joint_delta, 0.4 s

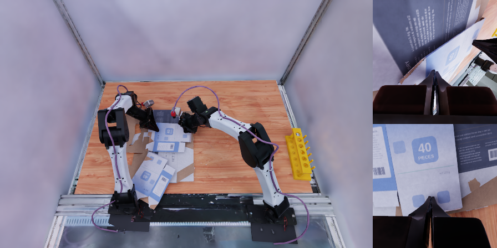R joints 40 131 104 -28 -25 -32, 383 91 42, 11 66 -75, 99 -17 0, 0. L joints 8 133 101 -65 45 8, 392 242 33, 0 -72 -70, 5 -70 71, 0. Camera -146 34 953, 53 5 -85, 6 -100 -2

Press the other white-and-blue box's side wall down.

R501504506487500499500 L501485469538492490500
